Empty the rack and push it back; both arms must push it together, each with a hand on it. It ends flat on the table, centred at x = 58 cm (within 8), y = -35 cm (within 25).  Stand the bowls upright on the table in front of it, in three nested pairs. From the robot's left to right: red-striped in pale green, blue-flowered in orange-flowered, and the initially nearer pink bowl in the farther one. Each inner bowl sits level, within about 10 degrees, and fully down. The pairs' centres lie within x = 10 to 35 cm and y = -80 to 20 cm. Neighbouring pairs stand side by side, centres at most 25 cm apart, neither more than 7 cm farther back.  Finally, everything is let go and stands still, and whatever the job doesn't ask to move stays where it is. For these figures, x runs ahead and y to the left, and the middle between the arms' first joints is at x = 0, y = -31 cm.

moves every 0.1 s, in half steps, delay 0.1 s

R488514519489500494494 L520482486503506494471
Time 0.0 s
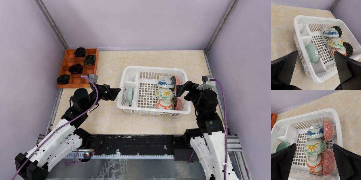C561 R560674348490525596591540499087 L465676349556513582577455455086

R476526539478498488494 L542464471505512490471
R472528546476498487495 L548458469505514487479
R474518554476502484493 L557444470509516483475
R480500557484504483493 L557428479510514479476
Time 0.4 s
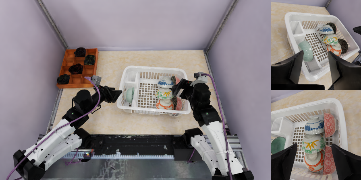C561 R555685353488544589594534495079 L471675344563513576572453449050

R483486555491504484495 L554420485513510479484
R479492559488504484493 L566410500516512474500
R478504562482502481494 L570406516519512471500
R480496555488502484500 L563410523518510472500
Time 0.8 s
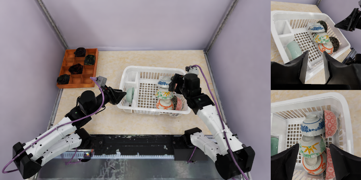C561 R551689361492557582596526491069 L481672342570509571565450443034

R479502559484502483500 L543420517516508476500
R476510559478500480500 L521422505515504478500
R479504550484500483500 L509416497518504478500
R480512549481498482500 L507422496515504481500
